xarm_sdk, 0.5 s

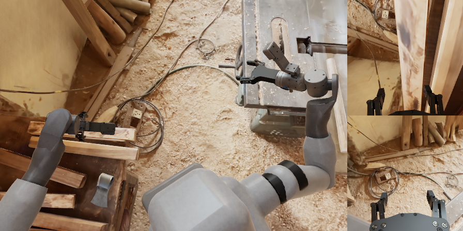R 369 -430 210, 77 31 -56, 39 -92 3, 72. L 510 208 120, 27 0 -96, -80 55 -23, 72. Camera 118 29 1003, 27 -16 -95, -50 -87 0
right.set_servo_cartesian([369.1, -430.1, 210.2, 177.1, -55.7, 25.5])
right.set_gripper_position(850)
left.set_servo_cartesian([509.9, 207.6, 119.6, -166.7, 8.4, -122.6])
left.set_gripper_position(850)

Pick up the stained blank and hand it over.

left.set_servo_cartesian([508.9, 207.4, 95.9, -177.7, 21.8, -123.7])
